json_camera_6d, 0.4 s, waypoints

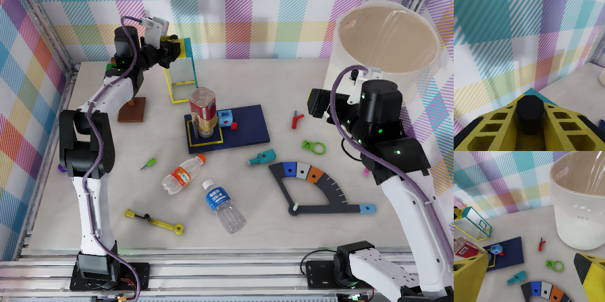R 249 -121 775, -11 -54 83, 97 12 21, 93. L -157 -328 1024, 58 -57 58, 81 47 -35, 24. Camera 948, -1 -50 -87
{"right": {"position": [0.249, -0.121, 0.775], "rotation": [0.210, -0.831, -0.516, 0.971, 0.116, 0.208], "gripper": 0.093}, "left": {"position": [-0.157, -0.328, 1.024], "rotation": [0.069, -0.674, -0.736, 0.810, 0.468, -0.353], "gripper": 0.024}}

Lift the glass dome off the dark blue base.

{"right": {"position": [0.249, -0.121, 0.775], "rotation": [0.210, -0.830, -0.516, 0.971, 0.116, 0.208], "gripper": 0.093}, "left": {"position": [-0.154, -0.325, 1.032], "rotation": [0.095, -0.626, -0.774, 0.806, 0.505, -0.309], "gripper": 0.000}}
